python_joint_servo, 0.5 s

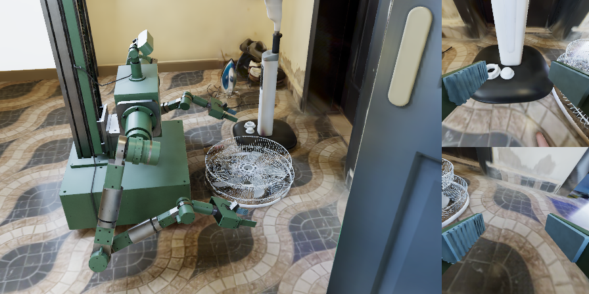R joints 73 -67 -83 -128 20 47 -6, 394 -377 150, 89 8 -44, 17 -97 18, 83. L joints -68 -79 102 -140 7 54 -17, 464 399 163, 89 -10 -44, -8 -99 7, 83. Camera 123 -1551 1311, 11 82 -56, 99 -14 0
right.servo_j([1.275, -1.169, -1.450, -2.235, 0.350, 0.820, -0.098])
right.gripper.move(0.083)
left.servo_j([-1.195, -1.381, 1.787, -2.435, 0.118, 0.934, -0.304])
left.gripper.move(0.083)

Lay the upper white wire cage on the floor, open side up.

right.servo_j([1.675, -1.176, -1.507, -2.159, 0.710, 1.343, 0.036])
right.gripper.move(0.060)
left.servo_j([-1.494, -0.944, 1.733, -2.326, -0.796, 1.172, -0.452])
left.gripper.move(0.059)
